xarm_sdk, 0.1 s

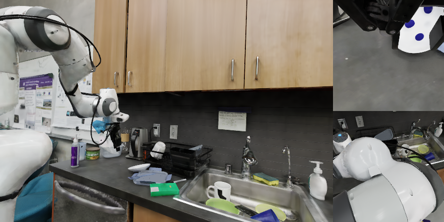R 555 87 287, 30 4 -95, -49 -85 -19, 40. Camera -177 -547 504, 91 41 0, 41 -91 4
arm.set_servo_cartesian([555.3, 87.4, 286.9, -168.8, -13.7, -32.3])
arm.set_gripper_position(382)

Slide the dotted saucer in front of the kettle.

arm.set_servo_cartesian([563.9, 46.5, 280.6, -166.2, -10.0, -32.2])
arm.set_gripper_position(329)
